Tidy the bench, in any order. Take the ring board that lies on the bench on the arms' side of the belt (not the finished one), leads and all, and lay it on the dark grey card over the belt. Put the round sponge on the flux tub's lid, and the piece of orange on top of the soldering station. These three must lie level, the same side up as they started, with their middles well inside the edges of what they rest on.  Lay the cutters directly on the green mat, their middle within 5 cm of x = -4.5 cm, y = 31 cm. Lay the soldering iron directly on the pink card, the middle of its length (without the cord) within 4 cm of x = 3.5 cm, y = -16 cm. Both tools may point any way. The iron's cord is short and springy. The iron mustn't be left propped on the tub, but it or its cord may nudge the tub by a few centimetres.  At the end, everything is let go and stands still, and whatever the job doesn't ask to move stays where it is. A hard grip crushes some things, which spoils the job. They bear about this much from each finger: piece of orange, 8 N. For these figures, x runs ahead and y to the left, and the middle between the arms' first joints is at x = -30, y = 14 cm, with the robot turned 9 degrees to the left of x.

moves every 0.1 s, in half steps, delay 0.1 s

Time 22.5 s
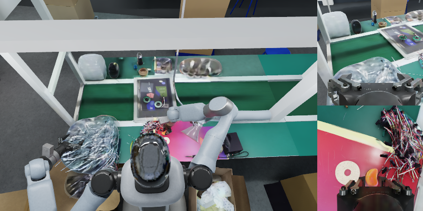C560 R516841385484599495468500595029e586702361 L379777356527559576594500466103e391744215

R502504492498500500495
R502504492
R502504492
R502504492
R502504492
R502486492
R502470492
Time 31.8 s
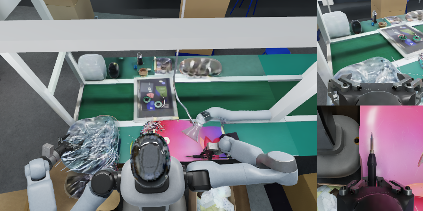C560 R580842339466594500501500600018e632700288 L379777356527559576594500466103e391744215

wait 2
R498486504500504500490
R499472510500510500490
R498476532500528500490
R497488548500544500490
R495496554500548500490
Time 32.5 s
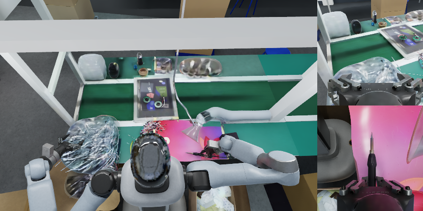C560 R580838345467594506522501598018e632698287 L379777356527559576594500466103e391744215

R495498554500546500490
R495502548502540500490
R492504540502534500490
R491514520500516502490
R492524508
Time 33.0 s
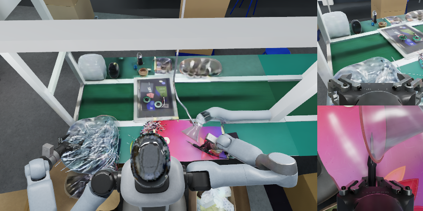C560 R579839355471594517551501586018e633703287 L379777356527559576594500466103e391744215

R498516504500500500516
R498506500500500500516
R498500502502500500514
R498500502502500500505
hold
